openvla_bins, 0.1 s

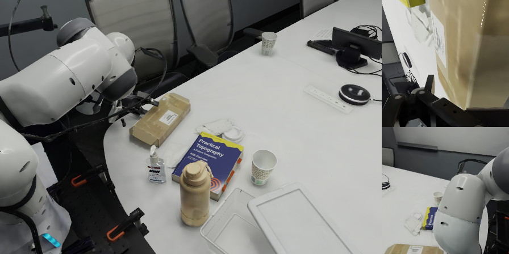R -154 -75 1264, 89 31 33, -44 41 80, 88. Camera 888, 0 -71 -70

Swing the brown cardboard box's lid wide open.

128 124 123 128 128 128 255
